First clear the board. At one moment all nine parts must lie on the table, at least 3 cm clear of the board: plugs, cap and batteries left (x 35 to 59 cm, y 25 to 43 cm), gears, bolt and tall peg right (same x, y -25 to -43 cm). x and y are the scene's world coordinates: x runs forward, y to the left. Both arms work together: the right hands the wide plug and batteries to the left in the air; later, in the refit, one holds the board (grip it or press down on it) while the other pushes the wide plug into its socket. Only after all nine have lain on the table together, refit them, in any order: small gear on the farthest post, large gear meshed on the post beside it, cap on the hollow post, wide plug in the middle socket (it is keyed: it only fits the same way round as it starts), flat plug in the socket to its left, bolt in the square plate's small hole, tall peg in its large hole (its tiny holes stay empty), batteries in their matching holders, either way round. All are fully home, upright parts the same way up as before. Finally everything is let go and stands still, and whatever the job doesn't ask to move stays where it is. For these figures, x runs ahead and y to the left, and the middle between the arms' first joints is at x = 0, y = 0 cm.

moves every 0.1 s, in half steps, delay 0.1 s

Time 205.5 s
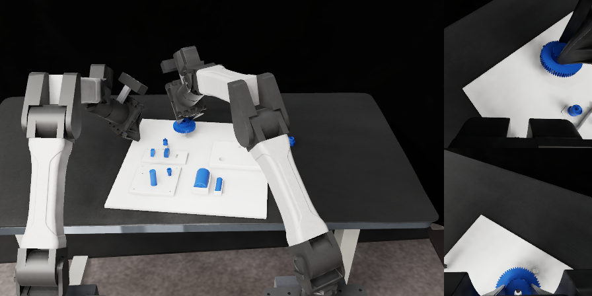C536 R473678529467569565589500546030 L443689522554569548566500425000

L499512498
R502498503 L499512498
L499512498
L499512498
L499512498
R503502501 L499512498
R504506502 L499512498
R504512499 L499512498
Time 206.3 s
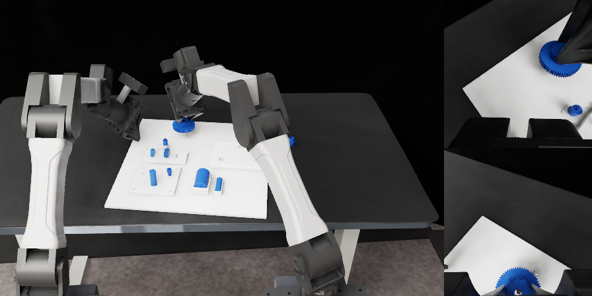C536 R473678530466568565589500546030 L443689522554569548566500425000

R502518496 L499512498
R503524493496502498490 L499512498
R503528491493502497490 L499512498
R506532491492502496490 L499512498
